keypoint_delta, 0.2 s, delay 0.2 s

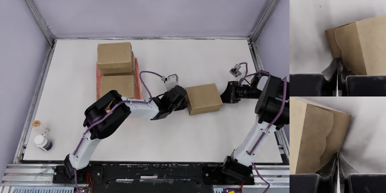R 338 935 522, -74 56 37, 67 61 43, 2. L 171 924 506, 48 57 67, 82 -56 -11, 1. Camera 956, -2 87 50, 100 2 0

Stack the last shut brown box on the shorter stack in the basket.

R487488501497495501503500505 L515494497509495496502501497
